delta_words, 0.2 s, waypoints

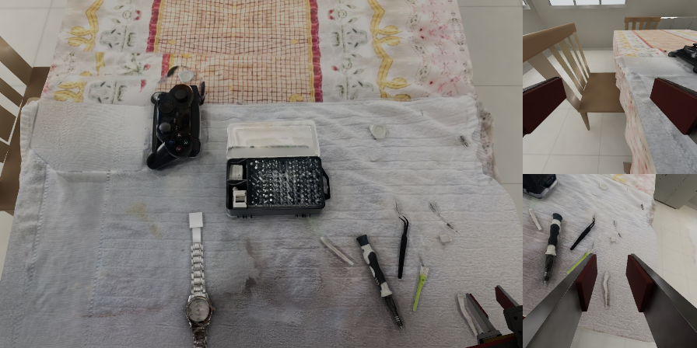R 294 530 34, -2 71 71, 95 -21 23, 31. L -487 527 106, -1 37 93, 100 2 0, 92. Camera 624, -1 92 38, 100 1 0

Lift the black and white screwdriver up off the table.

R left 40 up 5 away 11 tipnear 12 ccw 1 tipleft 1 close 1 L left 3 down 1 away 1 close 1
